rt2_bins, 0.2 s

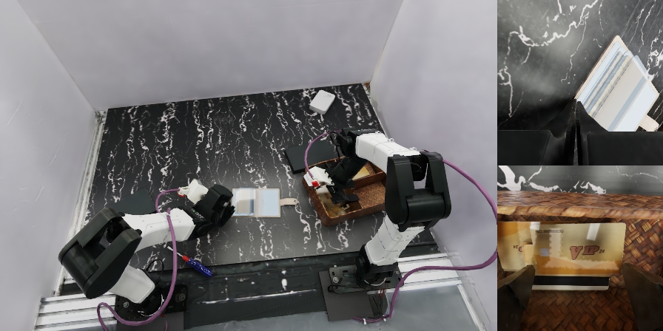R 261 -270 40, -14 39 -91, 97 25 -3, 90. L 252 68 18, 63 -18 -76, 49 -67 56, 0. Camera -143 26 891, 54 -4 -84, -10 -99 -2

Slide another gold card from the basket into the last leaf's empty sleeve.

0 127 129 126 128 128 128 0 128 128 128 128 128 128 255
